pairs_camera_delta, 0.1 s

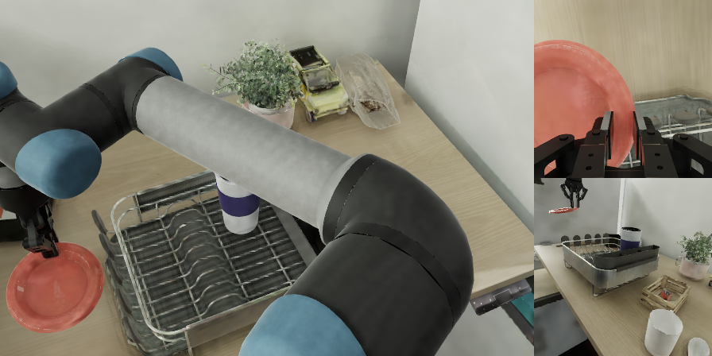R -321 94 862, 0 69 73, -25 -70 67, 16. Camera 972, 0 -68 -73

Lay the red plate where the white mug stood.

position x=+98 y=-56 z=+47 rotation rx=-0.7 ry=+11.0 rz=+13.3 grip=-16
